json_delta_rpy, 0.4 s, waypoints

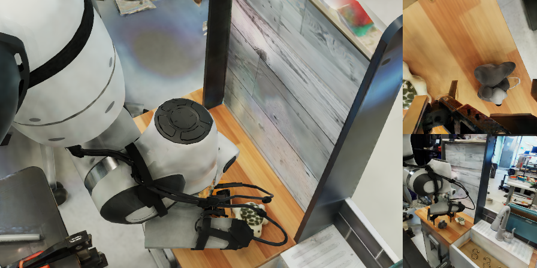R 519 161 30, 3 8 -100, -91 41 1, 88. Camera 377 -191 859, 24 51 -83, 90 -43 0

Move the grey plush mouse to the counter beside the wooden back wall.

{"arm": {"position": {"x": 4.2, "y": 6.1, "z": -20.8}, "rotation": {"roll": 0.4, "pitch": -0.1, "yaw": 0.2}}}
